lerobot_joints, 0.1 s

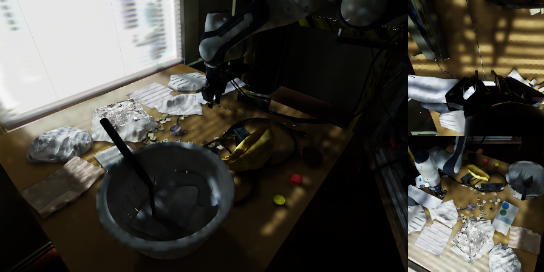R joints -17 59 -15 -74 16 131 -9, 654 -345 11, 0 -1 -100, 42 91 -1, 43. Camera 466 484 534, 20 -74 -64, -96 -28 2
{"j1.pos": -17.0, "j2.pos": 59.0, "j3.pos": -15.0, "j4.pos": -73.9, "j5.pos": 15.9, "j6.pos": 131.3, "j7.pos": -9.4, "grip.pos": 49}

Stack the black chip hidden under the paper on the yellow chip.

{"j1.pos": -17.4, "j2.pos": 59.9, "j3.pos": -14.9, "j4.pos": -72.1, "j5.pos": 16.1, "j6.pos": 129.9, "j7.pos": -8.6, "grip.pos": 49}
